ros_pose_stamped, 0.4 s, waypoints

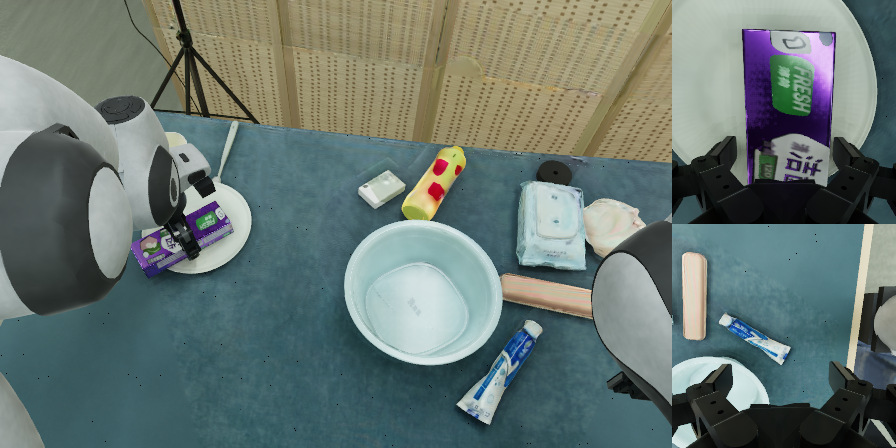R 323 -239 297, -4 0 -100, -100 -3 4, 85. L 536 383 32, 0 0 -100, -71 -71 0, 85. Camera 90 34 847, 53 7 -84, 13 -99 0
right_pose: {position: {x: 0.3226, y: -0.2394, z: 0.2974}, orientation: {x: 0.717, y: -0.697, z: -0.015, w: 0.012}}
right_gripper: {position: 0.0850}
left_pose: {position: {x: 0.5358, y: 0.3831, z: 0.0315}, orientation: {x: 0.924, y: -0.382, z: -0.002, w: 0.001}}
left_gripper: {position: 0.0849}

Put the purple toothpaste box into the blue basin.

left_pose: {position: {x: 0.5369, y: 0.3808, z: 0.0302}, orientation: {x: 0.924, y: -0.383, z: 0.000, w: 0.001}}
left_gripper: {position: 0.0317}
